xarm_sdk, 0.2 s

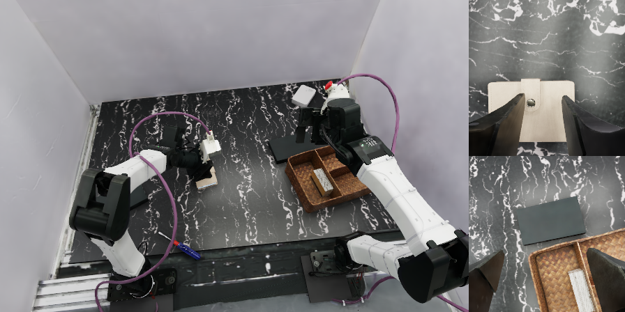R 335 -244 245, 86 4 -51, -1 -100 -8, 90. L 339 87 61, 17 -73 -66, -98 -21 -1, 40. Camera -143 26 891, 54 -4 -84, -10 -99 -2
right.set_servo_cartesian([335.3, -244.4, 245.2, -170.8, -58.7, -8.3])
right.set_gripper_position(846)
left.set_servo_cartesian([339.1, 86.5, 60.8, -178.8, -48.8, -78.9])
left.set_gripper_position(372)

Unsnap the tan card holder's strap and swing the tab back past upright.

right.set_servo_cartesian([335.4, -244.3, 245.5, -170.8, -58.8, -8.3])
left.set_servo_cartesian([353.0, 93.3, 63.2, -179.6, -48.6, -76.4])
left.set_gripper_position(377)
